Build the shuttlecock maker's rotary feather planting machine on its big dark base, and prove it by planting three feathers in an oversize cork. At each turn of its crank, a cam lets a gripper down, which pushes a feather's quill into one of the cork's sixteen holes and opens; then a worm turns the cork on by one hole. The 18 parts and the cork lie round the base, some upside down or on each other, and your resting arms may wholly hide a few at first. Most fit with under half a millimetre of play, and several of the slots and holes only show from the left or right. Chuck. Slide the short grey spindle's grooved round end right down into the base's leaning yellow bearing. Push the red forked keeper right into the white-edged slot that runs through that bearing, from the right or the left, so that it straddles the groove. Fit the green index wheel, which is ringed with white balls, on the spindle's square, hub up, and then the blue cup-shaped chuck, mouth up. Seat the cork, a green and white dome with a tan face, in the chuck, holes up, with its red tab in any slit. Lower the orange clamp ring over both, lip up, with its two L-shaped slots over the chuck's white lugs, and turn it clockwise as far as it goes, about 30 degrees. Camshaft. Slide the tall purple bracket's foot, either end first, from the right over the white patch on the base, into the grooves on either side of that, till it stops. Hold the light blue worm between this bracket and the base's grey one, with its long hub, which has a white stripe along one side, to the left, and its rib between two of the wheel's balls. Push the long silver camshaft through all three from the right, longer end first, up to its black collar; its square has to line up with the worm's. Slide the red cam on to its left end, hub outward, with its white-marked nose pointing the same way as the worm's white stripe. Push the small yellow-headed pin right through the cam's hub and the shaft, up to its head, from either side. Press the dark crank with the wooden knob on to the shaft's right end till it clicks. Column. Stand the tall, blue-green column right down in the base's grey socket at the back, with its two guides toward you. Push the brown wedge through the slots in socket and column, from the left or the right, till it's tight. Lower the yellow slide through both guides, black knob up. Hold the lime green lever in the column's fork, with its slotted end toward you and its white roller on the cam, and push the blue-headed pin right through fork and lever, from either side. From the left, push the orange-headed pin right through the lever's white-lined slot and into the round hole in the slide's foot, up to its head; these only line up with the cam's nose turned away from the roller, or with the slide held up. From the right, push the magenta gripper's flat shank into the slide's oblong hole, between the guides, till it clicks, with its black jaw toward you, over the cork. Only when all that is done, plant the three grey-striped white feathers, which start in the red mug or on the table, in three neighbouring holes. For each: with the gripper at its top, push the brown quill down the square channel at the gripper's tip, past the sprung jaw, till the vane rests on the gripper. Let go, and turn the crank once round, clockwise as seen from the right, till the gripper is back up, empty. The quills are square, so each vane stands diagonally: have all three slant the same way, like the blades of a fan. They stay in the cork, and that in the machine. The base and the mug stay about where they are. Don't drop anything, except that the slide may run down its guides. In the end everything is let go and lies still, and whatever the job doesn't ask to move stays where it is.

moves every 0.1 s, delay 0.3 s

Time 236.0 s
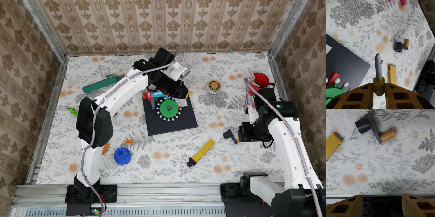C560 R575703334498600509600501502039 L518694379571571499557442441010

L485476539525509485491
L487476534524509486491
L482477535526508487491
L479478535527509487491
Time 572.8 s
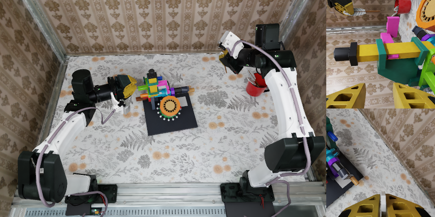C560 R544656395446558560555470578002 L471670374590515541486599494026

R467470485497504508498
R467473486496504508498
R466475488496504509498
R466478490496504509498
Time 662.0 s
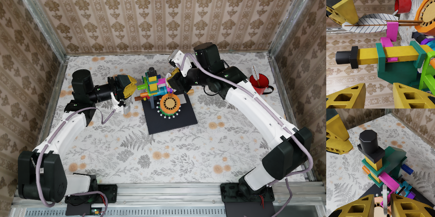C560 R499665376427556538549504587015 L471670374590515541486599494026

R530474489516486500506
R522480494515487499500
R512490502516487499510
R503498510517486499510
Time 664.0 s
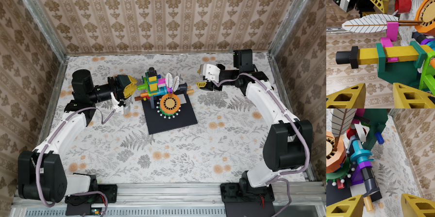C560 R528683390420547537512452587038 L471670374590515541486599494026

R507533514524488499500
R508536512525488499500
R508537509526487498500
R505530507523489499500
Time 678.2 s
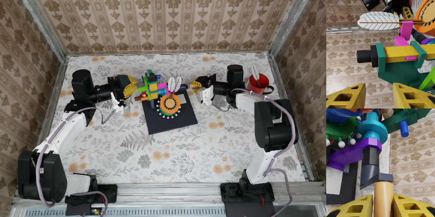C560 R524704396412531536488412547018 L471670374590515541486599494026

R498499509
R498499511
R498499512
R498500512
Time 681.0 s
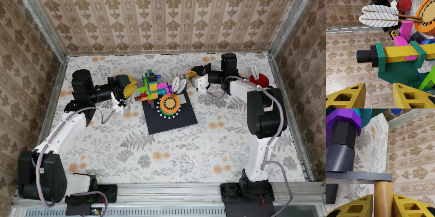C560 R521705411412532536488413548018 L471670374590515541486599494026

R500529507496501499500
R500531506496501499500
R500532504495501499500
R501531503495501499500
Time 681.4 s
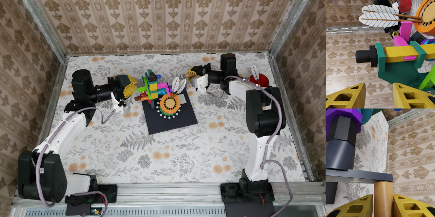C560 R520706412412532536488413547018 L471670374590515541486599494026

R501533502494501499500
R501535502494501499500
R501538501493501499500
R501539500492502498500
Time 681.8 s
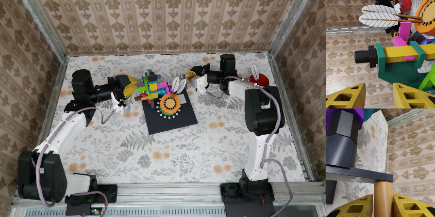C560 R520707413412531536488412546018 L471670374590515541486599494026

R501541498492501498500
R501541497491501498500
R502544496491501498500
R502546494491501498500
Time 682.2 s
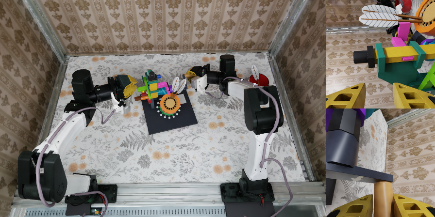C560 R520708413411530536489411545018 L471670374590515541486599494026

R502546493491501498500
R503547491490501498500
R503549489490501498500
R503550489489501498500
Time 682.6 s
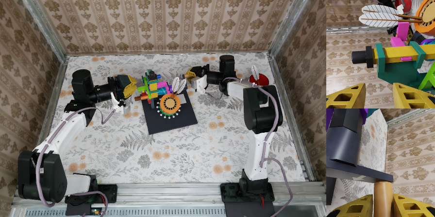C560 R520709414411529536489411543018 L471670374590515541486599494026

R503551487489501498500
R503552485488501498500
R505553483488501498500
R506553482488501498500
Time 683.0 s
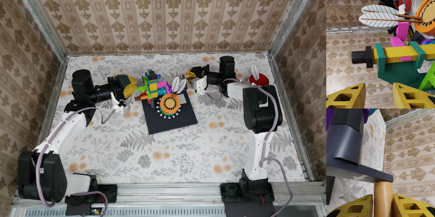C560 R520709414411527537489409541018 L471670374590515541486599494026

R506554480487501498500
R505555477485501497500
R505556476483501497500
R505557474481500497500
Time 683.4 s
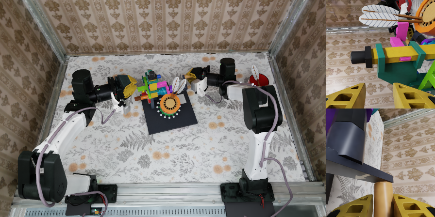C560 R520710413411524538490407536018 L471670374590515541486599494026

R500500500500500500500
R500500500500500500500
R500503499
R501506498
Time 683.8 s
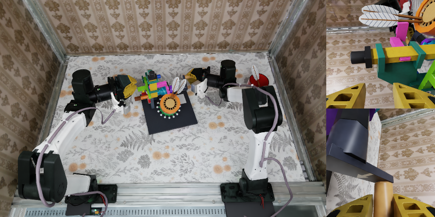C560 R520709413411522540491406531018 L471670374590515541486599494026

R501506498
R501506498
R501509497493501499500
R501512496489501498500
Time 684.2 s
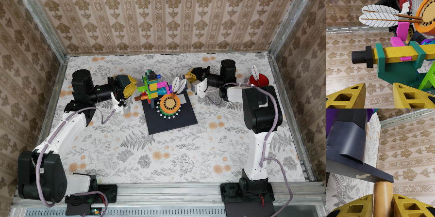C560 R520709413411522540491405531018 L471670374590515541486599494026

R501514495486501497500
R502517494483502496500
R502520493481502496500
R503523492480502495500
R503525492479503495500
R503528491478503495500
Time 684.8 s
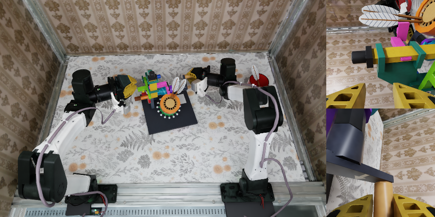C560 R520709413411525538490408538018 L471670374590515541486599494026

R504530490478503494500
R504528494484503495500
R503526497490503496500
R502525500495502497500
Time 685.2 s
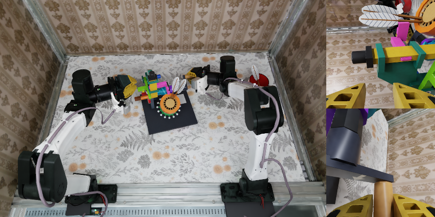C560 R520709413412530536489412547018 L471670374590515541486599494026

R502524502497502498500
R502528501496502498500
R501531500496502498500
R501534500496502498500
R501538499495501498500
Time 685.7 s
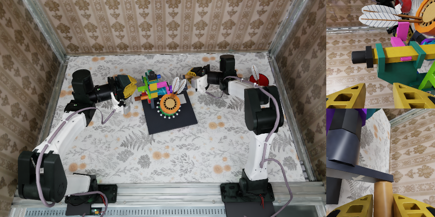C560 R520709413412532535488414550018 L471670374590515541486599494026

R502541498494501498500
R502543496493501498500
R502545494493501498500
R502546493492501498500
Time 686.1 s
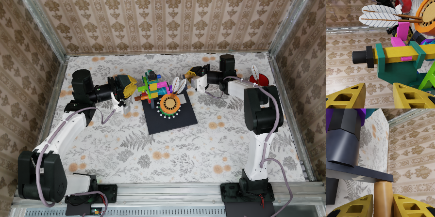C560 R520709414412531536489413547018 L471670374590515541486599494026

R502547492491501498500
R502549490490501498500
R503551488490501498500
R503551488489501497500
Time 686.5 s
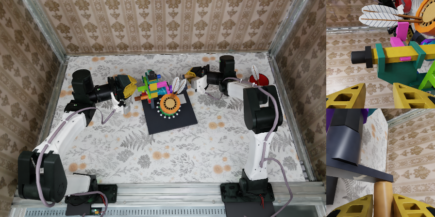C560 R520710414411529536489411545018 L471670374590515541486599494026

R503552486488501498500
R503553484488500498500
R505554483488501498500
R506555481487501498500
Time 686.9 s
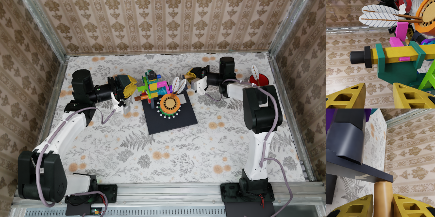C560 R520710414411528537489410542017 L471670374590515541486599494026

R505555479486500497500
R505555477485500497500
R504557474483500497500
R505558472482500497500
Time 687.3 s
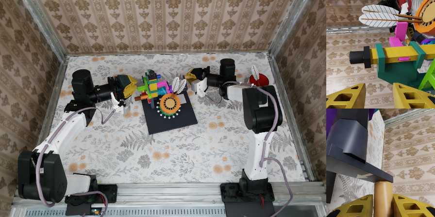C560 R520710413411525539490408537017 L471670374590515541486599494026

R500500500500500500500
R500500500500500500500
R500502499
R501505498
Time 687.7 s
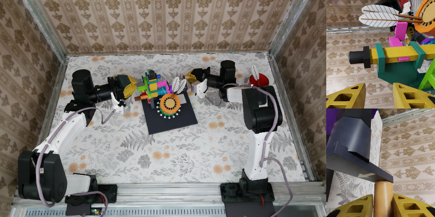C560 R520710413412523541491406533017 L471670374590515541486599494026

R500505498
R501508497495500499500
R501511496492501498500
R502514496489501498500
R502517495487501497500
R502518494487501497500
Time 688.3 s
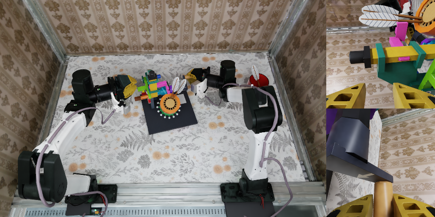C560 R520710413412523541491406533017 L471670374590515541486599494026

R502521493486502496500
R503523493484502496500
R503525492483502495500
R504528491482502495500
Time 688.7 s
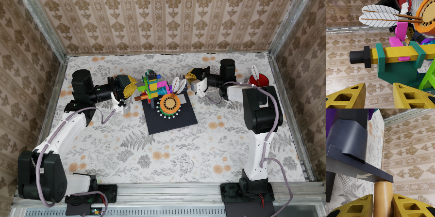C560 R520710413412526540490408538017 L471670374590515541486599494026

R504529491483502495500
R504531490483503495500
R504534489481503494500
R505536488480503494500
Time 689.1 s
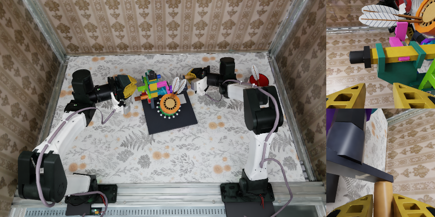C560 R520710413412530538489411544017 L471670374590515541486599494026

R506539487478503493500
R506539487479503493500
R506542488482504494500
R507544489485504494500
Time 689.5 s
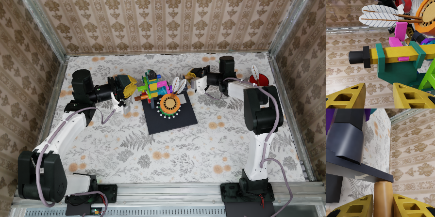C560 R520711413413533537488414549017 L471670374590515541486599494026

R507546491486504494500
R507549492487505494500
R507549491487504494500
R507551490486504494500
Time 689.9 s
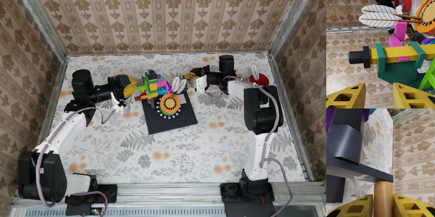C560 R520711413413535536488416553017 L471670374590515541486599494026

R507554488485504494500
R506557487484504494500
R506559486484503494500
R506560486483503494500
R505562484483502495500
R504563483483501495500
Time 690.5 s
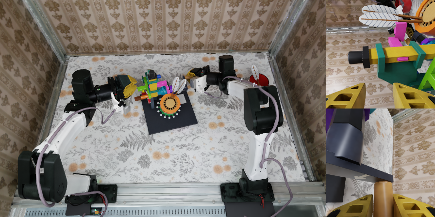C560 R520711413414535536488416553017 L471670374590515541486599494026

R503564482483501496500
R502563480484499497500
R501561478485498498500
R501556478486498499500
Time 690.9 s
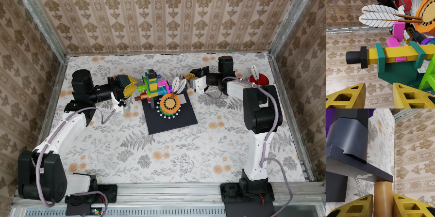C560 R520713413414536536487416553017 L471670374590515541486599494026

R500546480489497500500
R499534484493497501500
R497525488497496502500
R497521491499496502500
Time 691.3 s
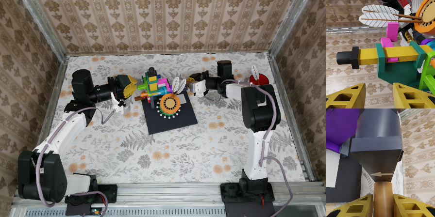C560 R521720411414539534487419558017 L471670374590515541486599494026

R497517491502496503500
R497515491504495503500
R497514491504495503500
R499511491505496503500
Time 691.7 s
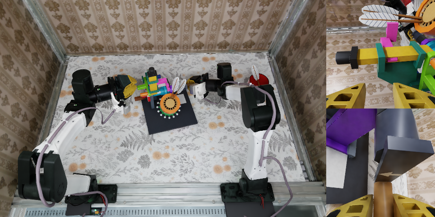C560 R521722410414538534487419558017 L471670374590515541486599494026

R501511491506497502500
R501512488505497502500
R502512487503497502500
R502513486501497501500
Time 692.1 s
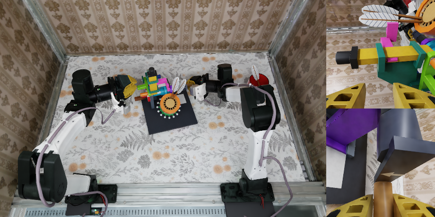C560 R521722410414536535488416553017 L471670374590515541486599494026

R502511488
R502509491
R501508492
R501507493
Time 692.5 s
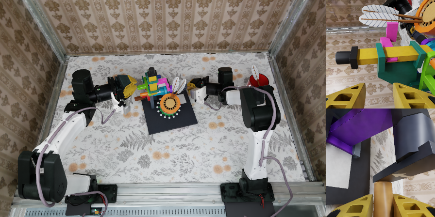C560 R521723408413534536488415551017 L471670374590515541486599494026

R501507493
R501507494
R501506495
R501505496
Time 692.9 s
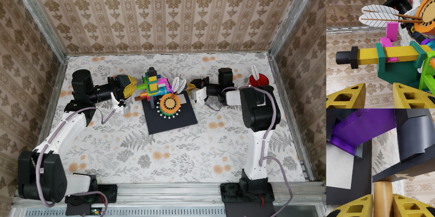C560 R521724407413534535488415551017 L471670374590515541486599494026

R501505498
R500504500
R500504500
R500504500
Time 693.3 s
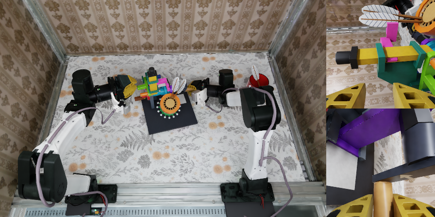C560 R521724406412533534488414550017 L471670374590515541486599494026

R500503500
R500504500
R500504500
R500503500
R500503500
R500503500
R500503500
R500503500
R500503500
R500503500
R500503500
R500503500
R500503500
R501502498498500500500
R502501497497500499500
R502502496497500499514
R502502494497499499513
R509498491497499500508
R516493489
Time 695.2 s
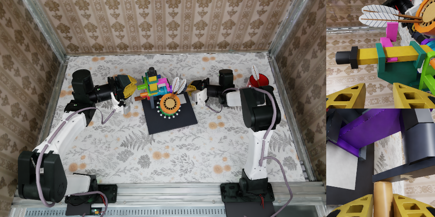C560 R522725406412533534487414550020 L471670374590515541486599494026

R525490486498500500500
R530487486497501499500
R527483491495504499500
R522482494493506499500
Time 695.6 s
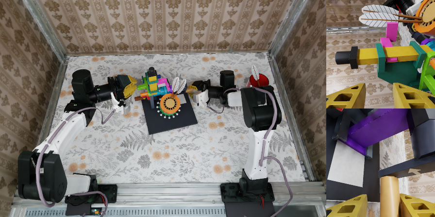C560 R524727404412534533487416552030 L471670374590515541486599494026

R516479498494506499500
R514476502495508498500
R515477508492512497506
R517478514489517496506
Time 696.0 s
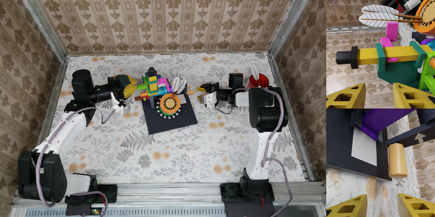C560 R533729402415539534488422561030 L471670374590515541486599494026

R515479518487519495506
R514477522487520495500
R514475524488521495505
R514475523488522495500
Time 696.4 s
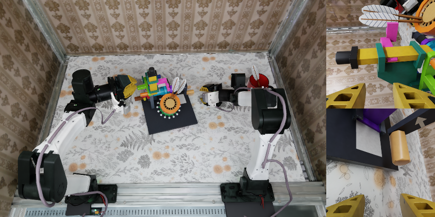C560 R537730402420547536492431572036 L471670374590515541486599494026

R515475521488523495500
R515475521489524494500
R514474520490524494500
R512473519491524494500
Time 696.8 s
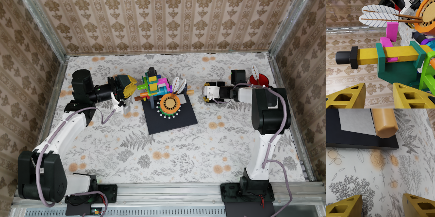C560 R542732406430559541502445583041 L471670374590515541486599494026

R513472519492525495500
R514471519493525495500
R515471518494526494500
R516471518494526494500
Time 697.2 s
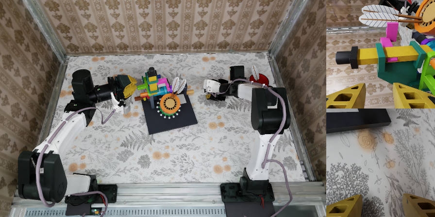C560 R547734410444571544517458589041 L471670374590515541486599494026

R516471516495527494500
R517472515496527494500
R518474514497528493500
R519474513497528493500
